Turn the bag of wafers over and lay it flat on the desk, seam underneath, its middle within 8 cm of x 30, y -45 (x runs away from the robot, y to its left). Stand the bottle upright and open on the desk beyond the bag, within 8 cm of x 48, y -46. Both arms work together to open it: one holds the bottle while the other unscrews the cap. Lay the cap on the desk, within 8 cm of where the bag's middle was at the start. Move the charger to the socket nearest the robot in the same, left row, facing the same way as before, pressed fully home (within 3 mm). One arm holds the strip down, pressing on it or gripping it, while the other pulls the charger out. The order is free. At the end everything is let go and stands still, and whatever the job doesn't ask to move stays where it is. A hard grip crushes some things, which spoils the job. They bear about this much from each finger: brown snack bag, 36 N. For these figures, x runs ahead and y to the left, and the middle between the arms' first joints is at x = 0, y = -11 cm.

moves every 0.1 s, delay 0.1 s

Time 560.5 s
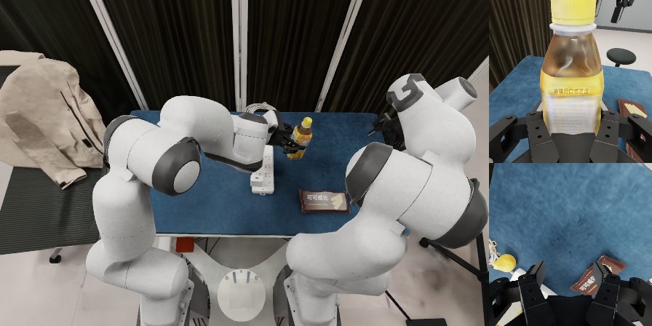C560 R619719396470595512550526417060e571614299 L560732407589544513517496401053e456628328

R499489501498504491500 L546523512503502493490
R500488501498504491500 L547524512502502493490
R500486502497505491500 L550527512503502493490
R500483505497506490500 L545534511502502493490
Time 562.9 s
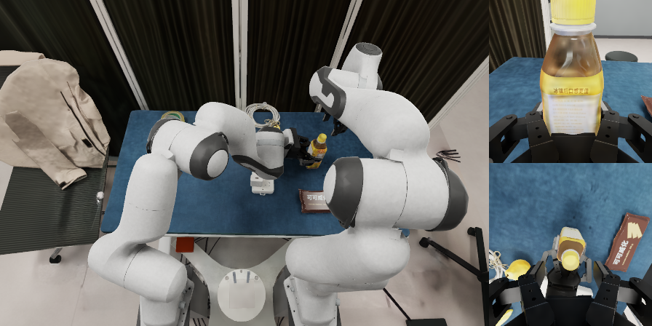C560 R578715410495600498529500404060e563613299 L579756410593535511512500401053e467650346

R493499499502499495500
R496498499502499495500 L498501500
R499498499502499495500 L498501500
R501498498502499495500 L498501500
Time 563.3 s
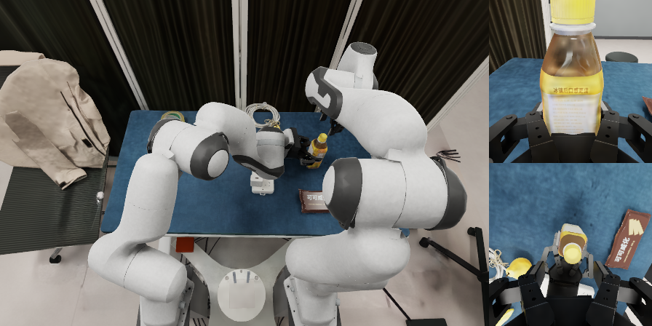C560 R576715410496600498528499404060e562613299 L579756410593535511512500401053e468651346

R502498498502499496500 L498501500
R501498498502499496500 L498501500
R501498498502499496500 L498501500
R501498498502499496500 L498501500
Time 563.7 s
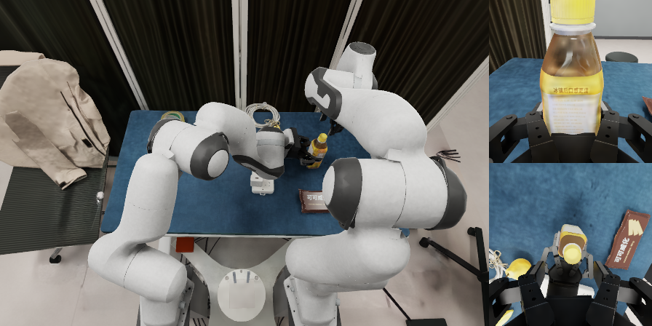C560 R576715410497600498528499404060e562613299 L579756410593535511512500401053e468651346

R500499498502499497500 L498501500
R500499496 L498501500
R501498496 L498501500
R501498497 L498501500
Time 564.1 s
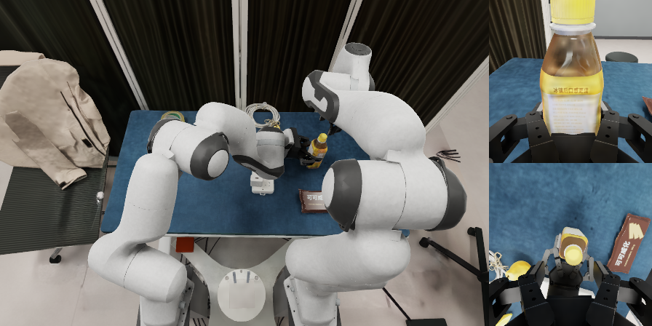C560 R576715410500600500529500404060e562613298 L579756410593535511512500401053e468651346

R502498498 L498501500
L498501500
L498501500
R500502502 L498501500
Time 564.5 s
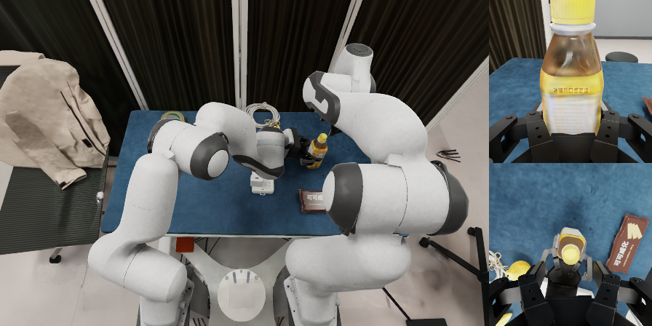C560 R576714409500600500529500404060e562612296 L579756410593535511512500401053e468651346

R499502502 L498501500
R499502502 L498501500
R500501502 L498501500
R500501502 L498501500
R501501502 L498501500
R501501502
R501501502
R501501502
R500501502
R500501502
R500513501
R499522500
R499529499
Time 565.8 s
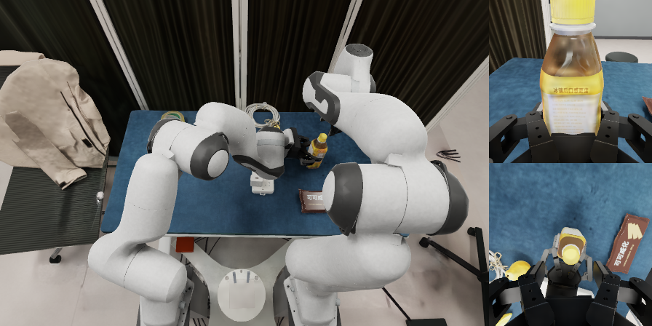C560 R576716409500600501529501404060e562613297 L579756410593535511512500401053e467651346

R499525498
R499522498
R499518499
R499515500
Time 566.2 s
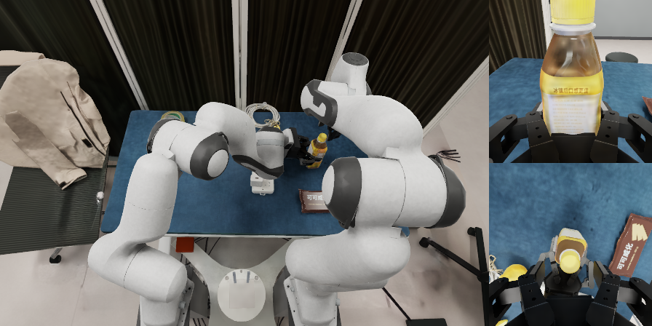C560 R576722409500600500529500404060e562613300 L579756410593535511512500401053e467651346

R499513499
R499512499
R499512499
R499512500
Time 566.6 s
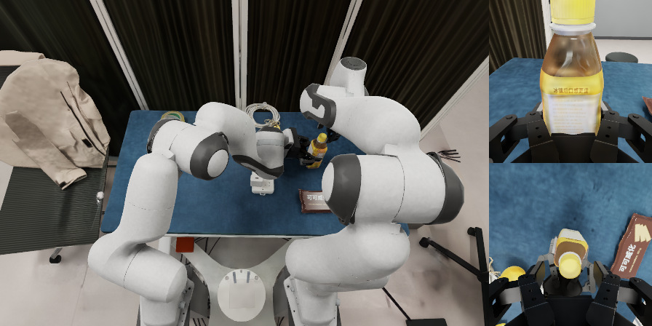C560 R576726409500600500529500404060e562613301 L579756410593535511512500401053e467651346

R499512500
R499510500
R499507500
R499504500
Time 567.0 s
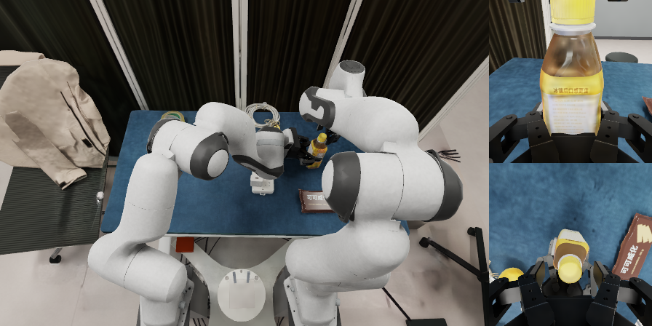C560 R576729409500600500529500404060e562614302 L579756410593535511512500401053e467651346

R499502500
hold
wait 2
R500501499500500501460
R500501499500500501460
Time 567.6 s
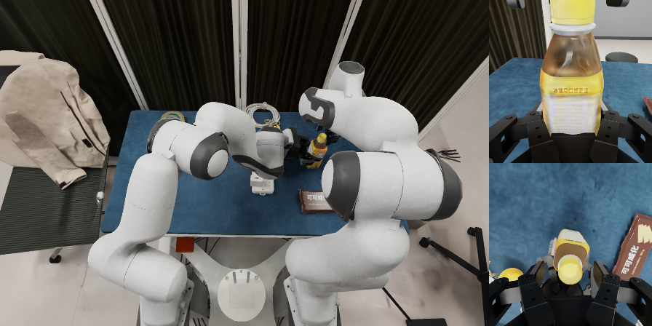C560 R576729409500600500529500404060e563614303 L578756410593535511512500401053e467651346

R500500500500500501460
R500500500500500501460
R500500500500500501472
R500500500500500501473
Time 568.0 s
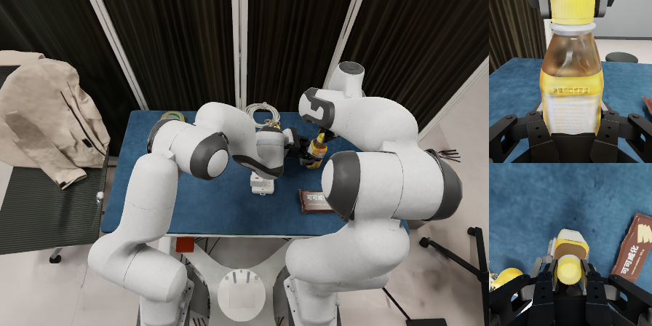C560 R576729409500600500529500404028e563614303 L578756410593535511512500401053e467651346

R500500500500500501473
R500500500500500501473
hold
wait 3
R500500500500476500490
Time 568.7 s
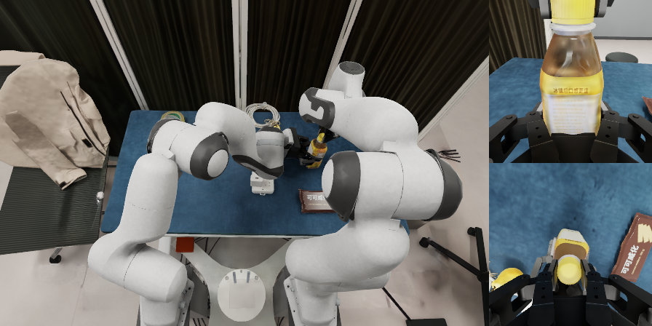C560 R576729409500600500529500404028e563614303 L578756410593535511512500401053e467651346

R500500500500453500490
R500500500500438500490
R500500500500450500490
R500500500499446499490
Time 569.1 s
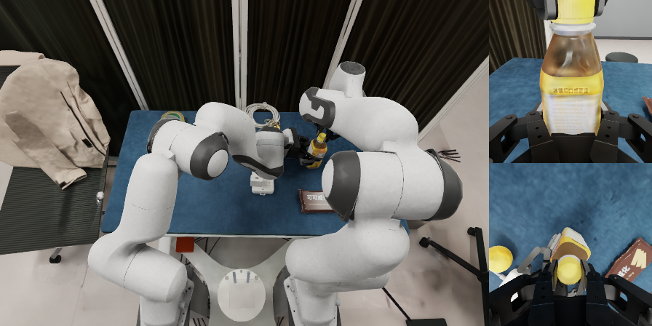C560 R576729409499600500571501430027e563614303 L578756410593535511512500401053e467651346

R500500499499440499490
R501499499499433499490
R501499499499449499490
R502499499499446499490
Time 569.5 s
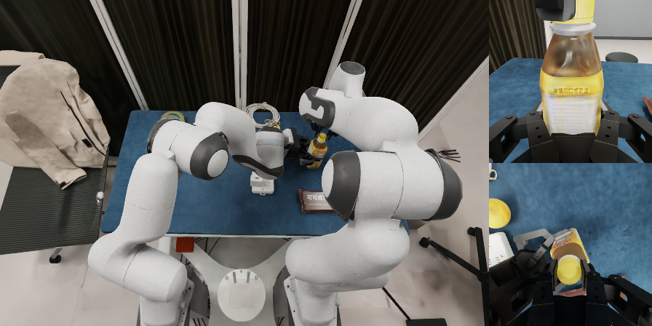C560 R575729409499600501599501484027e563614303 L578756410593535511512500401053e467651346

R502499499499440498490
R502500498499432498490
R503501498499448498490
R504503498499445498490
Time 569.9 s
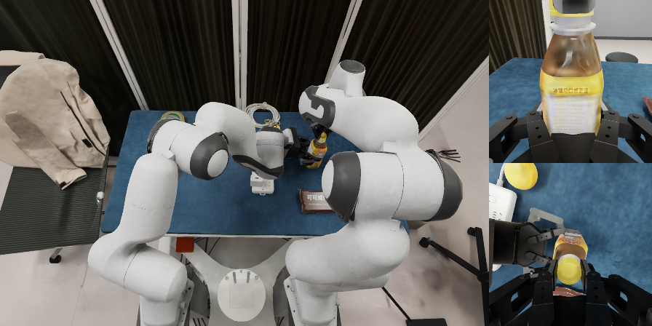C560 R575728409499600501590501543027e563613302 L578756410593535511512500401053e467651346

R504504498499439498490
R504505498499431498490
R504505498499447498490
R505496499499468498490
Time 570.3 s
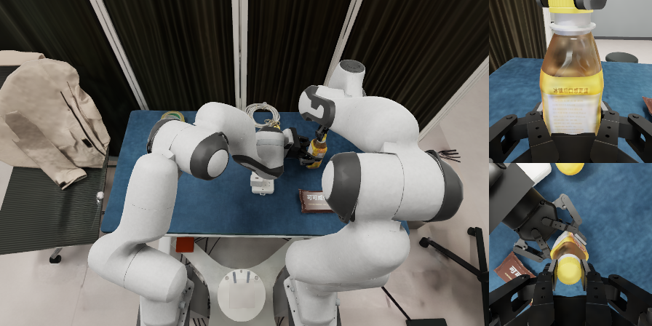C560 R575728409498600500549501587027e563613302 L578756410593535511512500401053e467651346

R505488499499486498490
R505480499499494498490
R505472499499497498490
R505473500
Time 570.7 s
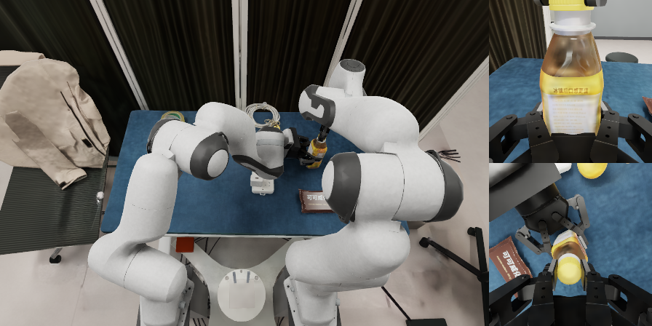C560 R575727409498600499538501592027e563613302 L578756410593535511512500401053e467651346

R505476499
R505481499
R503486497
R501489494
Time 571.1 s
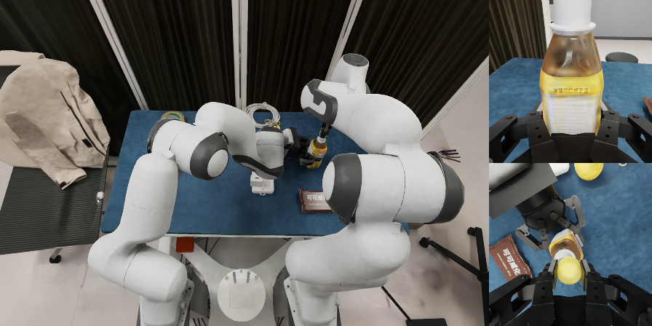C560 R576724410498600500538501592027e563613301 L578756410593535511512500401053e467651346

R500489494
R500490494
R501491496
R501495497
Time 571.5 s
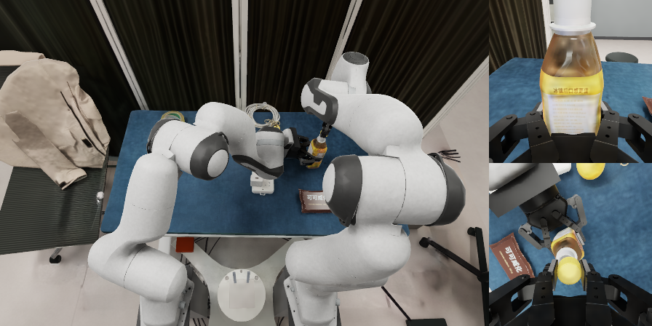C560 R576721409499600499537501593027e563613300 L578756410593535511512500401053e467651346

R501498498
R501502499
R500504500
R500504500
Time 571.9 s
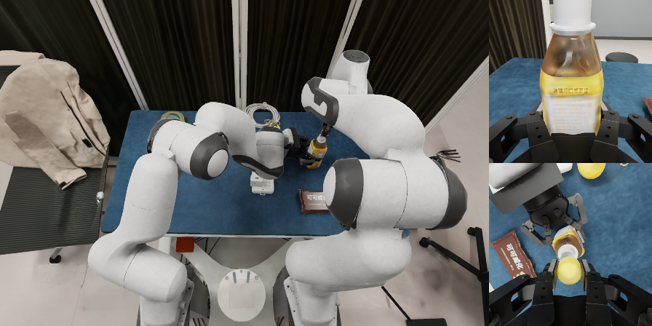C560 R576720409500600499536501593027e563613299 L578756410593535511512500401053e467651346

R499504500
R499504500
R500503500
R500502501
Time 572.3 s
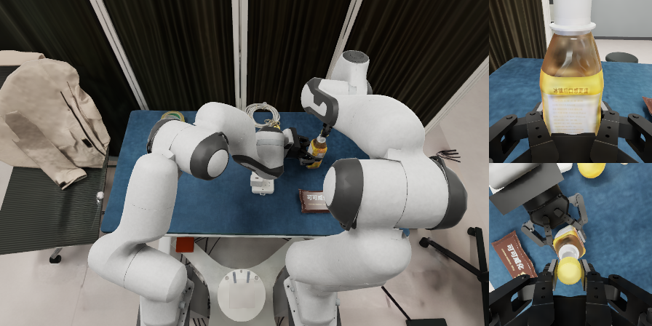C560 R576721408500600499537501593027e562613299 L578756410593535511512500401053e467651346

R500502502
R500501502
R500501502
R500501502
R500501502
R500501502
R500501502
R500501502
R500501502
hold
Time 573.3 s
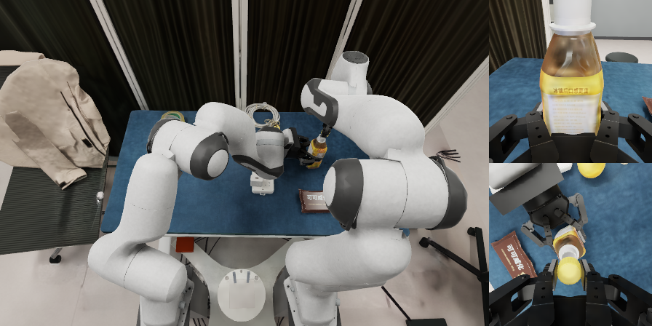C560 R576721409500600499537501593027e562613299 L578756410593535511512500401053e467651346

hold
hold
hold
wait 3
R500497501 L500501499500500501532
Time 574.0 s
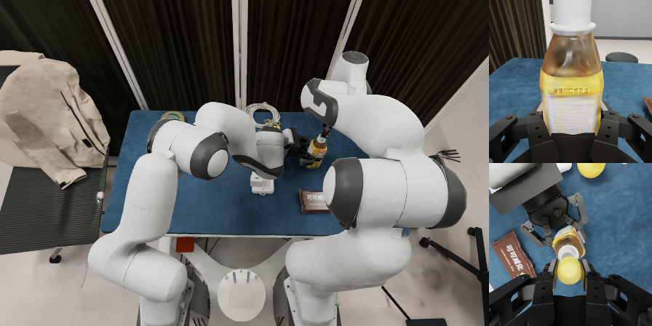C560 R576721409500600499537501593027e563613299 L578756410593535511512500401053e467651346

R500494501 L500501499500500501532
R500491501 L500501499500500501532
R500488500 L501500498500500500526
R500488499 L492491495500501499514
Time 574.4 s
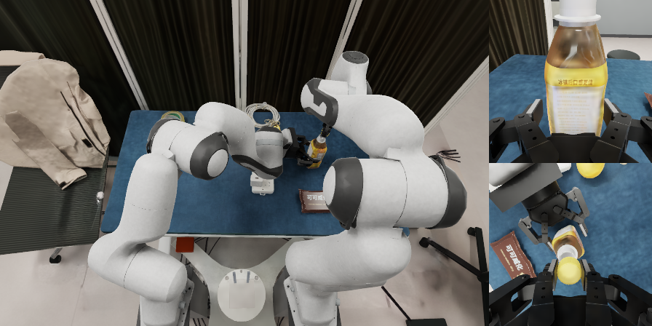C560 R576721409500600500537500593027e563613299 L577758411592536512513500401077e467651346

R500487498 L481484492
R500487496 L468478490
R499487495 L458472489
R499486494 L453469487
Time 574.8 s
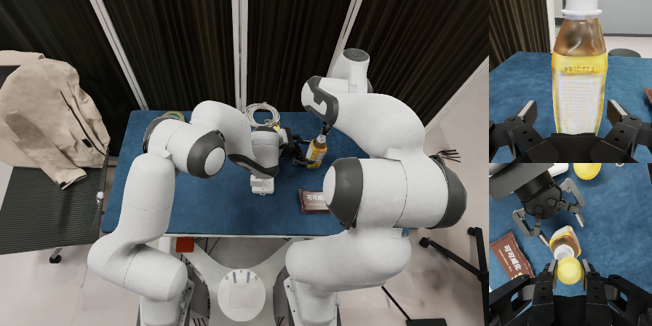C560 R576719410500600501537499593027e562613299 L571757411592536513514500401085e464648346

R499486494 L451468484
R486488489 L453467486500503499500
R472489484 L455466489500504499500
R460490480 L457466493500504499500
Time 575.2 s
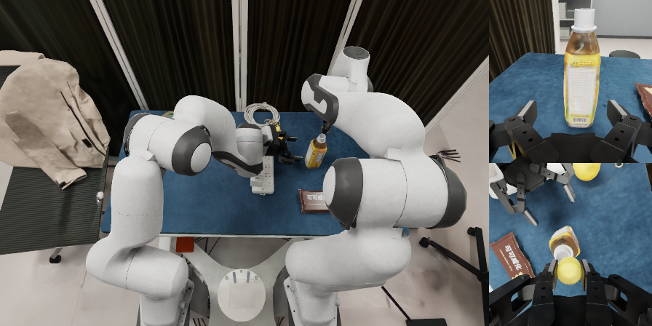C560 R575718411500600500537500593027e562613299 L557751411592535515516500401085e457640342

R466491480 L471472493499504499500
R465491476 L471473494498503500500
R466492473 L471473494498503500500
R462493471 L466470496497503500500
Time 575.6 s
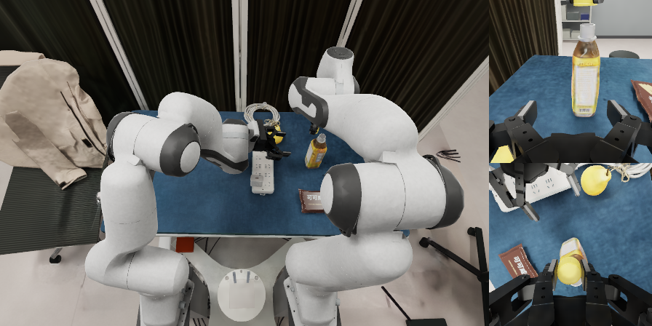C560 R564718409501600500537500593027e561613297 L545745413592535515515502401085e451634338

R471493474 L473474495498503499500
R468494472 L470473496498503499500
R466495471 L468473495498503499500
R462497470 L465472496497504500500
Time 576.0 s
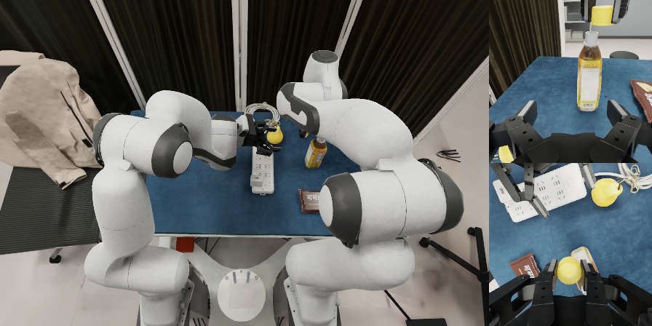C560 R553718404502600499537500593027e559612293 L534739415592535515515502401085e447629333

R458499468 L462471497497503500500
R456501466 L461471497497503500500
R459501466 L464474496498503500500
R460504465502501503490 L466477494497503500500
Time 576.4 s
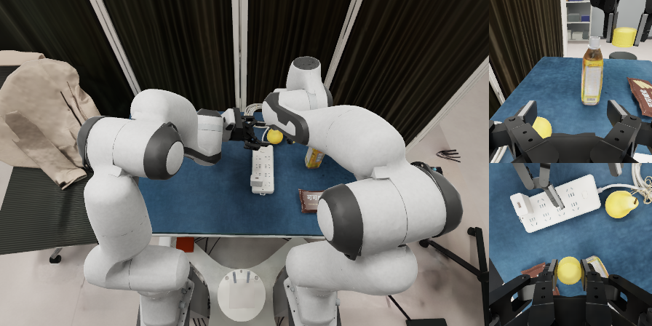C560 R543719399503600498536501593027e558612290 L524734417593535515515502401085e443627330

R461506464502501503490 L467480494497503500500
R463507465502502503490 L470482494497503500500
R463508463501502503490 L471485494497503500500
R464509463501502503490 L472487494497503500500
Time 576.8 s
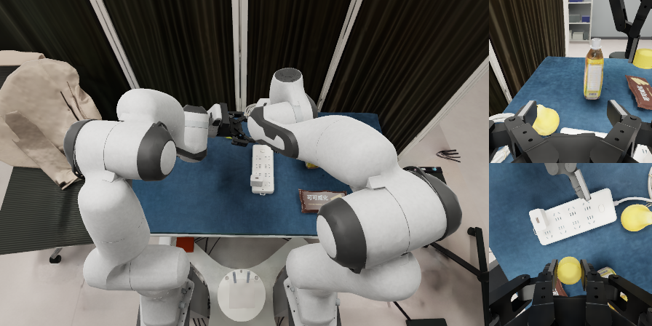C560 R529723391503600499536500593027e557612286 L511730419593535515515502401085e439624327

R466509463501501503490 L474489493497503500500
R466510463501501503490 L474490493497503500500
R466511462501501503490 L474490493497503500500
R467510463501502503490 L474490493497503500500
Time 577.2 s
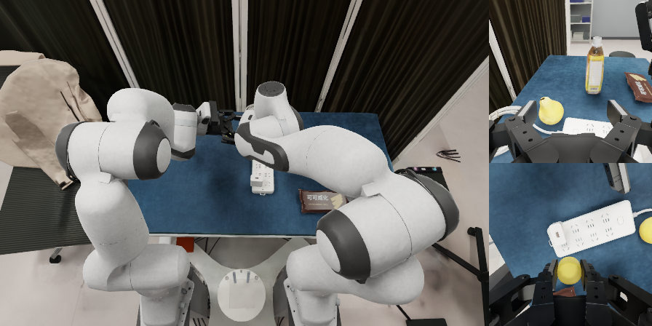C560 R518728382503600499536500593027e556612284 L502730420593535515515502401085e437624326

R467510463501502503490 L474490494497503500500
R467510464501502502490 L474490494497503500500
R468510465 L475490494497503500500
R467510465 L475490495497503500500
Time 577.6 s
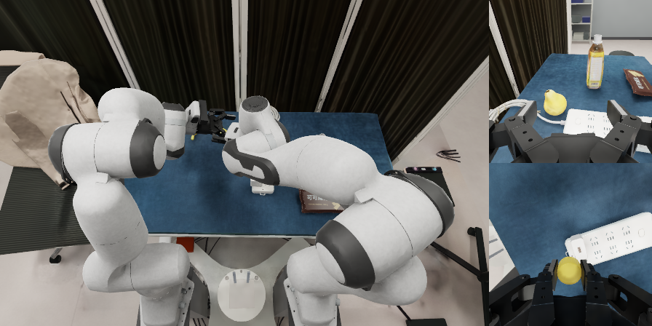C560 R507733374503600499536500593027e555612283 L493729420593534515515502401085e434624326

R467511465501501503490 L474490495497503501500
R468512466501501503490 L475490496498503501500
R468514467 L474489497498503500500
R468516468 L474489498498503500500
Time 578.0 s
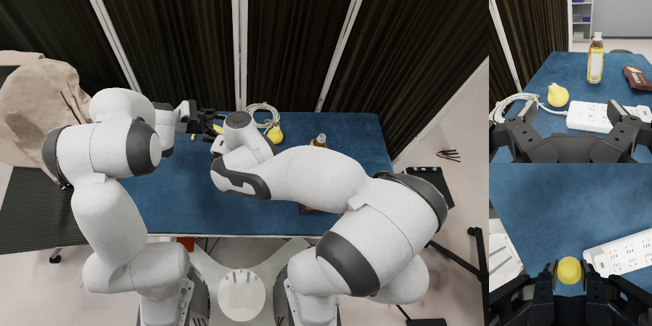C560 R497736365502600501536499593027e554612282 L485729421593535515515502401085e432623326

R468518470 L475490499497504500500
R467523473498502502490 L474490500498504500500
R466529475498502502490 L474490502497503500500
R469530479497502502490 L476492502497503500500
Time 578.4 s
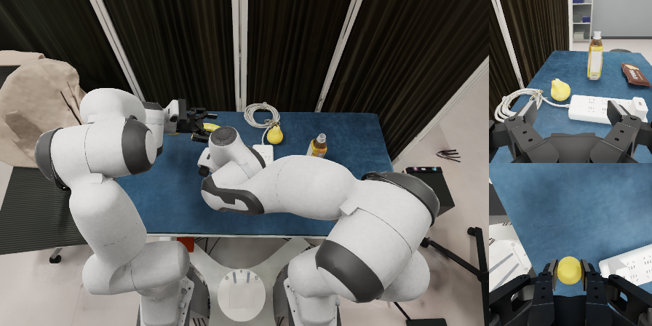C560 R488740358502600502536497593027e552612282 L477728421593534515515502401085e430623326

R470535483497502501490 L475493502497503501500
R472539487497501501490 L475494503497504501500
R473538491 L476494503497504500500
R472541494 L475495504497504500500
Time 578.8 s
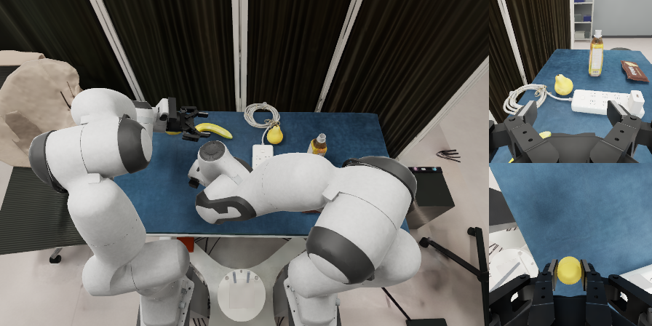C560 R479750352501600502537498593027e547613292 L467727421592535516516503401085e427623325

R471543496 L474497504496504500500
R471543497497501500490 L475499505496504500500
R472543497497501500490 L474500506496504500500
R474540498497501501490 L476501506496504499500
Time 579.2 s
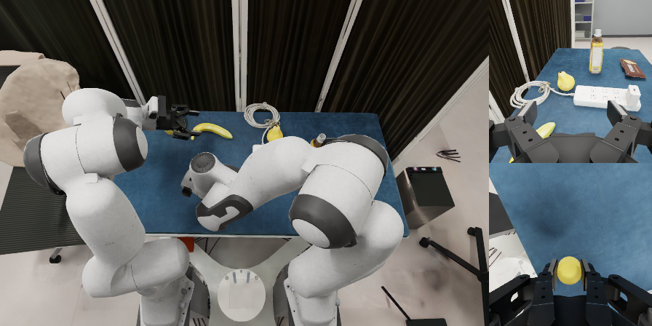C560 R472761350501600502536498593027e541617306 L458725422592535516516503401085e425624325

R479536501497501501490 L478501506496504499500
R484529503 L482501505496504500500
R490522505 L485501505496504500500
R493515506 L487501504496504500500
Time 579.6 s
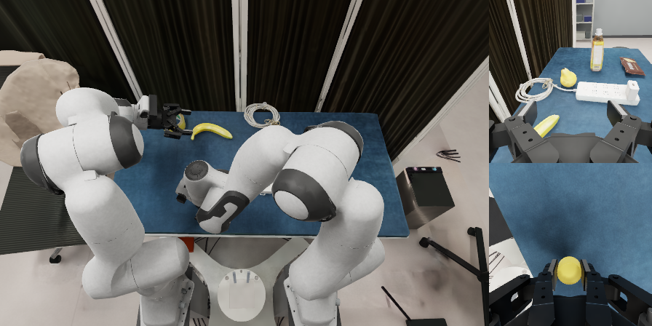C560 R467770348500600500536500593027e536621316 L452725423592535516516503401085e422625327

R496510506 L489500504496504500500
R498508506 L490501503496504500500
R499507506 L491501503496504500500
R499507505 L491501503496504500500
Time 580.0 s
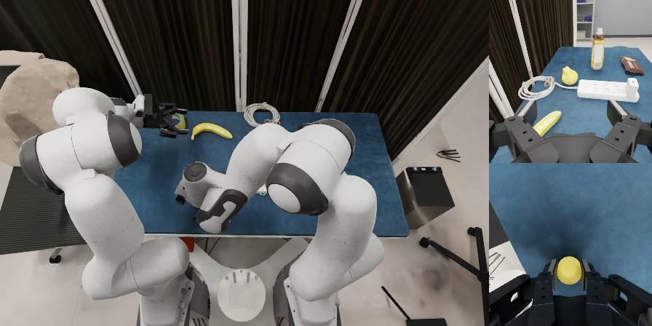C560 R466773348500600499536501593027e534624319 L448725424592535516516503401085e421626327

R499507505 L491500503496504500500
R498507505 L492500502496504500500
R498506506 L495500502496504500500
R499504506 L498501501496504500500
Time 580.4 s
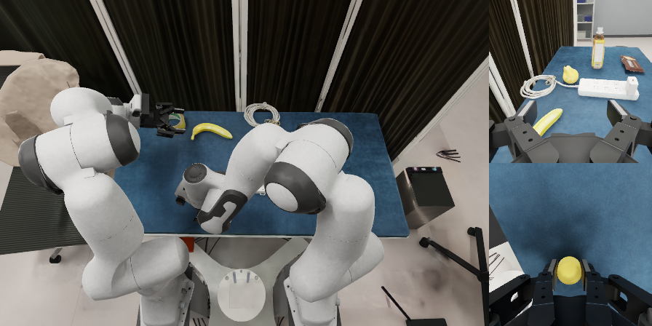C560 R466775348500600499536501593027e533624320 L445725424592535516516503401085e420626328

R499503506 L500501501496504500500
R499502506 L501501501496504500500
R500502506 L501501501496504500500
R500502505 L501501501496504500500
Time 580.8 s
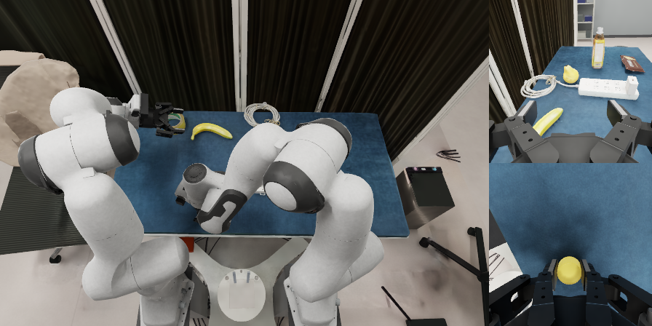C560 R466775348500600499537501593027e533625320 L445725424592535516516503401085e420626328

R500502503 L500501502497503500500
L500501502498502500500
hold
hold
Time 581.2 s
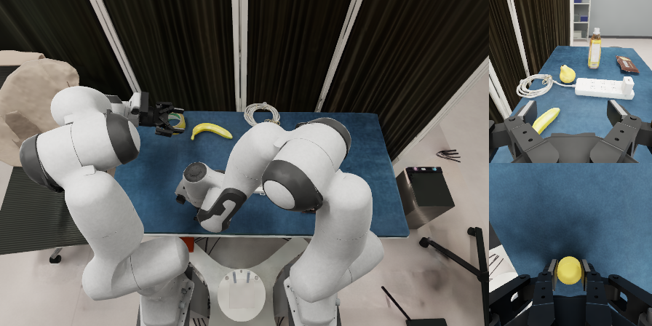C560 R466776350500600499537501593027e532625321 L445725424593535512513500401085e419627329

hold
hold
hold
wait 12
R500499500501500500528
